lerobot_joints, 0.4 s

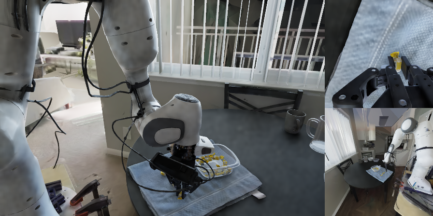R joints -8 20 -3 -148 4 167 -34, 422 -89 38, -2 -1 -100, -36 93 -1, 14. Camera 62 -502 602, 51 75 -42, 82 -57 0
{"j1.pos": -7.5, "j2.pos": 20.4, "j3.pos": -3.1, "j4.pos": -147.7, "j5.pos": 3.9, "j6.pos": 166.7, "j7.pos": -34.3, "grip.pos": 17}

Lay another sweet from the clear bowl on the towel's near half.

{"j1.pos": -9.1, "j2.pos": 23.0, "j3.pos": -1.6, "j4.pos": -144.9, "j5.pos": 5.5, "j6.pos": 167.0, "j7.pos": -35.5, "grip.pos": 0}
